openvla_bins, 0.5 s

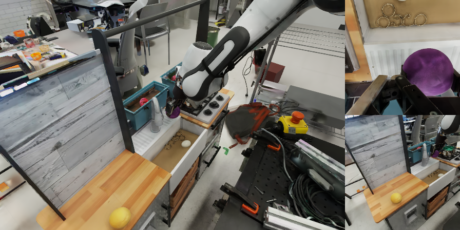R 1 -15 894, -30 64 71, -57 48 -67, 57. Camera 686, 0 -76 -65

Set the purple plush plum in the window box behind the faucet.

100 46 115 130 149 160 51
